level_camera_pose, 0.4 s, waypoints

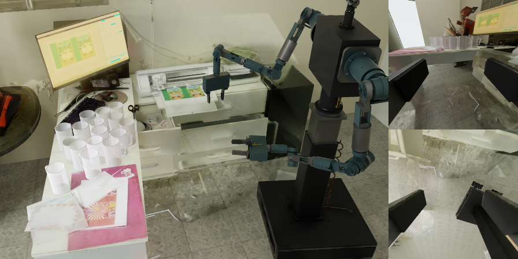R 124 1138 1979, 0 100 0, 91 0 42, 80. L 199 1151 1531, -100 1 7, 7 0 100, 80. Base. Camera 1222, 0 56 83, 100 0 0
R531785745500600500591500542080 L550788633400501507507500600080 B500500500

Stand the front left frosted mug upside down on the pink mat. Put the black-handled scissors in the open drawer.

B519500500
